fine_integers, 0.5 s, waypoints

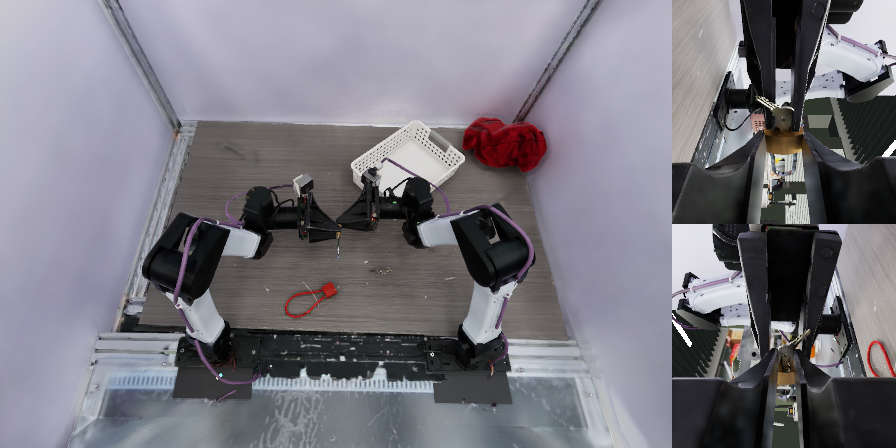R 283 9 175, -1 100 1, 5 1 -100, 14. L 257 22 175, 5 -100 -1, 2 -1 100, 30. Camera -138 22 933, 48 0 -88, 1 -100 1
28257,875,17496,-15585,-436,-326,1443,25689,2153,17474,15795,533,238,2959

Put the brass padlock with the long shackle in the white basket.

30361,284,17325,-15553,323,-1074,0,24778,2052,17419,15794,213,-83,0
